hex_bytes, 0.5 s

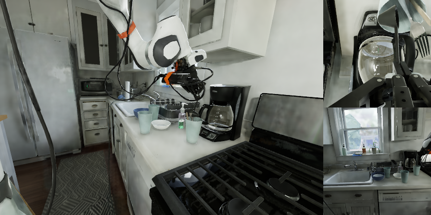R 175 71 596, 49 79 37, -60 -1 80, 4. Camera 319, 1 21 98, 100 -4 0

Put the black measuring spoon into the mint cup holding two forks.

79687784D7B373079FFFF
